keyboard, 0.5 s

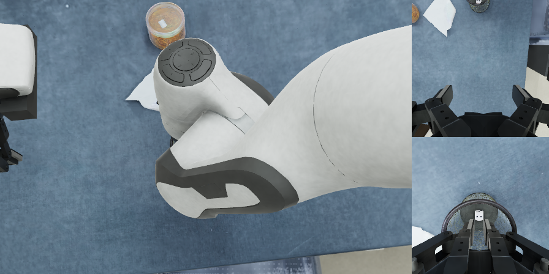R -24 795 258, 0 100 0, -35 0 -94, 15. L -247 541 207, 0 100 5, 10 5 -99, 85. Camera 869, 0 94 33, 100 0 0

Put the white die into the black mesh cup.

R> r81 z32
